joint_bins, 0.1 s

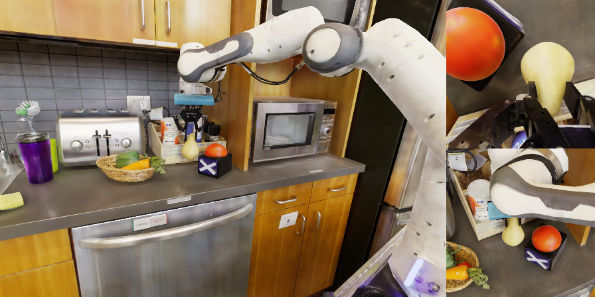R joints 13 44 2 -63 -3 108 46, 740 184 131, 2 -2 -100, 52 86 -1, 35. Camera -50 658 367, 74 -60 -29, -62 -79 5

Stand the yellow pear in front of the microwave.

129 123 128 126 128 126 129 1
